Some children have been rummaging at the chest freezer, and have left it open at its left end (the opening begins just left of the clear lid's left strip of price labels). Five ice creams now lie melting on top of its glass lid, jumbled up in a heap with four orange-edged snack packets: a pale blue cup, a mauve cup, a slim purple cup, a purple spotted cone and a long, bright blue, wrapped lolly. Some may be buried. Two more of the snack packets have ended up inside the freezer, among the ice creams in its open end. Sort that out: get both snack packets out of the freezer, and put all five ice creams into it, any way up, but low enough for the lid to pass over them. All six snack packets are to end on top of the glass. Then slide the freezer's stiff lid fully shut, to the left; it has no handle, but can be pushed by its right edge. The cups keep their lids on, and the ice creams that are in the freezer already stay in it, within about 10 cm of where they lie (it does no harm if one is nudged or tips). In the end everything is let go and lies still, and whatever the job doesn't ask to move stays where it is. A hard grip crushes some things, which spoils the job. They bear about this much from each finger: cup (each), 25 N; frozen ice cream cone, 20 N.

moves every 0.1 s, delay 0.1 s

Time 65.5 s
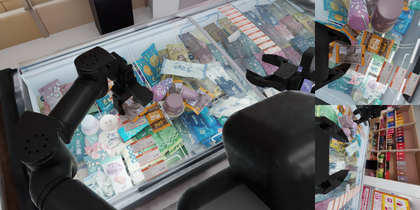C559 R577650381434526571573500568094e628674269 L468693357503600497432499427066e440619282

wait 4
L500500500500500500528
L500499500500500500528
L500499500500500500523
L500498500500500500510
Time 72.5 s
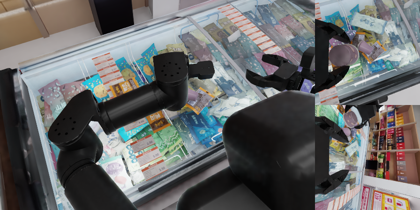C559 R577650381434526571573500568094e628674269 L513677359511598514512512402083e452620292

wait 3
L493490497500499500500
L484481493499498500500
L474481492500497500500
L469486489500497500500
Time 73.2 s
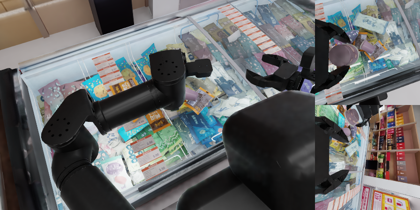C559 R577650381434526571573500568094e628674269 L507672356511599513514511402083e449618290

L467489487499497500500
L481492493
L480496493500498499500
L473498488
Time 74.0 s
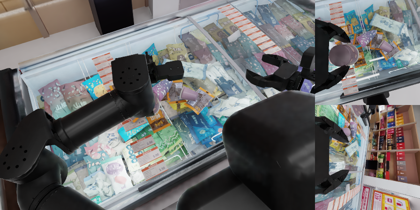C559 R577650381434526571573500568094e628674269 L487669347511599511520509402083e435615274

L465499487500497500500e482492471
L478498492
L479500491499498500500
L473500488
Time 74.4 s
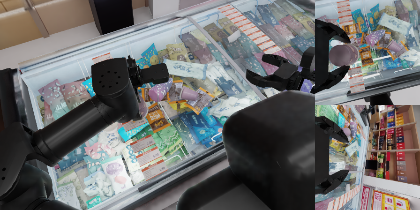C559 R577650381434526571573500568094e628674269 L477669343511599511523508403083e430613266

L464500486499497500500
L479499492
L480499492500498500500
L472500488500498500500
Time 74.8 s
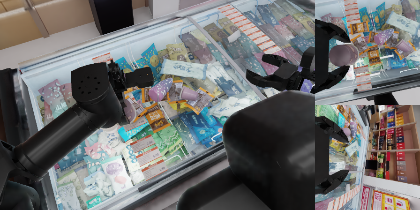C559 R577650381434526571573500568094e628674269 L466669339510599510525507403083e426613257

L464500485499497500500
L480500491
L479502492500497500500
L472504489499497500500
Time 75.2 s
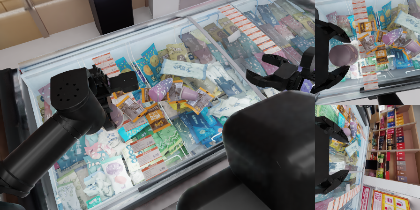C559 R577650381434526571573500568094e628674269 L456670334510599509528506404083e424612249

L464505486499496500500
L479503492
L482511493499497499500
L478519492499497499500
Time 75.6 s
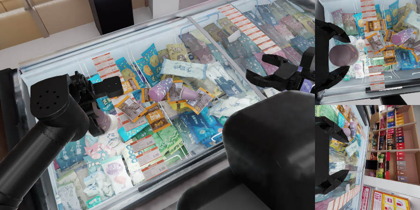C559 R577650381434526571573500568094e628674269 L446672330510599509531505405083e422613242

L471524488499496500500
L480529490498496500500
L487534493498496500500
L490537494498497500500
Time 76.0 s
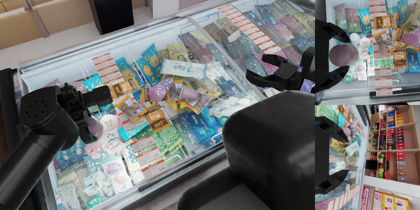C559 R577650381434526571573500568094e628674269 L438683327510599508536504407083e422615238

L494522496
L497522498499498500500
L498530501500498501500
L499539498498497500500
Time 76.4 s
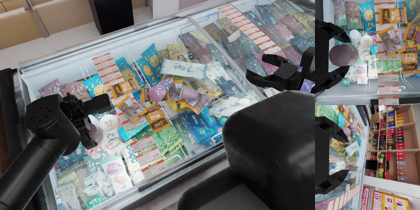C559 R577650381434526571573500568094e628674269 L436694326510599507539503408083e423618239

L500524498
L500523498
L499530500500498500500
L500536497498497500500
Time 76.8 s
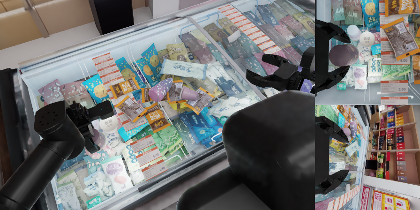C559 R577650381434526571573500568094e628674269 L436705326509599507541502409083e424623240

L500524497
L500519499e503512502
L499518500500499500500e504513502
L500518499
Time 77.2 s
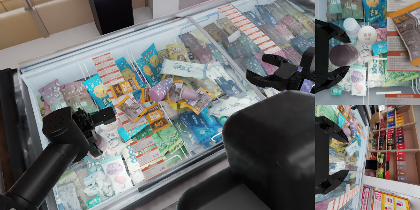C559 R577650381434526571573500568094e628674269 L436715326510599505543500410083e425627242

L499514500500499500500
L499511501
L499509501499499500500
L499508500
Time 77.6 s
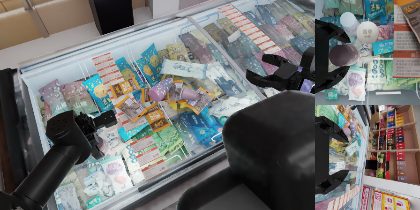C559 R577650381434526571573500568094e628674269 L436719326510599505544500410083e426629243

L499507499
L499507499
L500507500
L500507500500499500500
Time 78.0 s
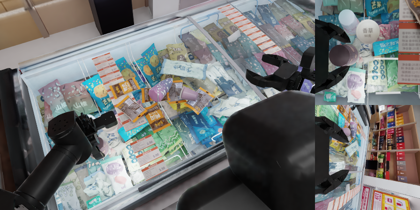C559 R577650381434526571573500568094e628674269 L436722326510599504545500411083e426630244

L500504500
hold
hold
hold
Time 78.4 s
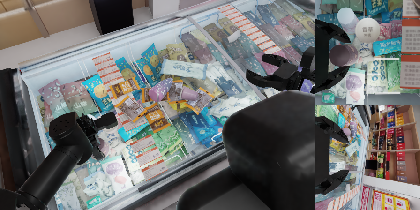C559 R577650381434526571573500568094e628674269 L436723326510599504545500411083e426631244

L499500500500500500514
L499500500500500500511
L500499500500500500509
L500498500500500500505
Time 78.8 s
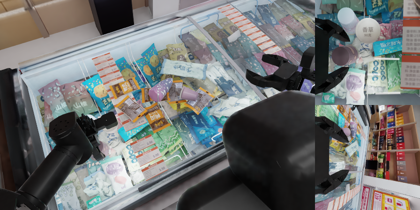C559 R577650381434526571573500568094e628674269 L436723326510599504545500411093e426630244

L502486501501503500500
L505475502501505500500
L506458505502508500500
L508447506502511500500
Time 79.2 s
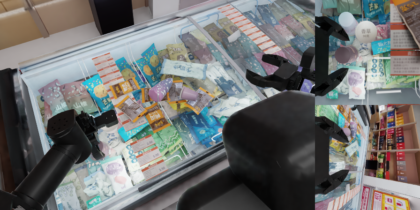C559 R577650381434526571573500568094e628674269 L439714326511599504539499408094e425627243

L511442509503512500500
L515443510504512500500
L523449514504513500500
L530454517504513500500e501496513
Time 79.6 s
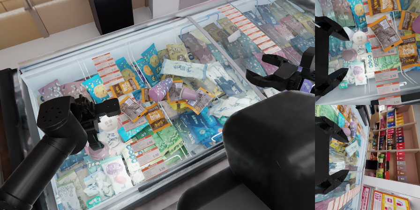C559 R577650381434526571573500568094e628674269 L445692329513599505523502403094e424621243

L534469518503512500500e503502518
L533481516503510500500
L531487514502509500500
L519490510501505500500
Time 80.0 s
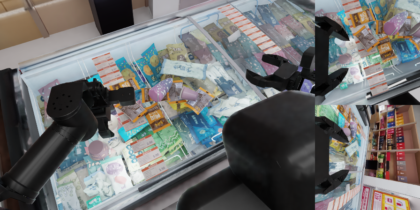C559 R577650381434526571573500568094e628674269 L459682336514599507508506400094e425621250

L520494510501505500500
L527495513502506500500
L533495515502507500500
L521497510501505500500
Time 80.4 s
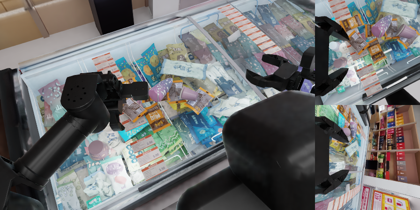C559 R577650381434526571573500568094e628674269 L469679341515599508500508400094e427621257

L521498510501505500500
L526497513501506501500
L533496514501507501500
L520498510501504500500
